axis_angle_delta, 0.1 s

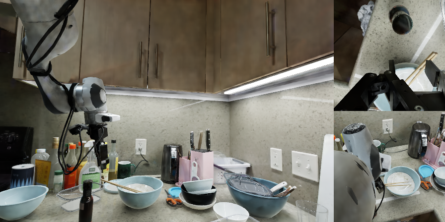R 503 186 209, 12 -8 -99, 56 83 0, 50. Camera -27 -302 388, 93 37 7, 37 -93 3

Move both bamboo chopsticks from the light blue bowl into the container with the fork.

position: 5.3 1.8 -2.7; rotation: -0.09 -0.13 -0.99 11.8; gripper: 5.0
